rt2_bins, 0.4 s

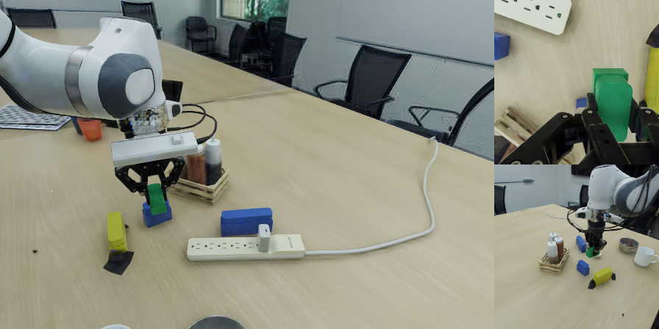R 585 191 115, 1 -2 -100, -93 37 -2, 30. Camera 371 -262 502, 63 57 -53, 70 -71 6

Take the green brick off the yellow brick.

0 156 110 117 129 128 128 254
